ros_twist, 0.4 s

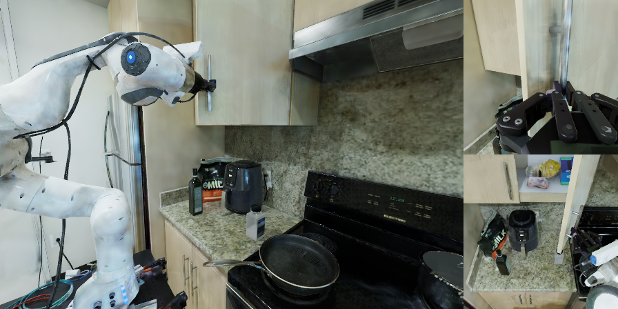R 341 -103 719, 86 51 1, 51 -86 -2, 13. Camera -55 -735 576, 62 77 -15, 78 -63 1

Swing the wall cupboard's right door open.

twist: {linear: {x: -0.034, y: -0.140, z: 0.000}, angular: {x: 0.00, y: -0.01, z: 0.12}}
gripper: {position: 0.000}
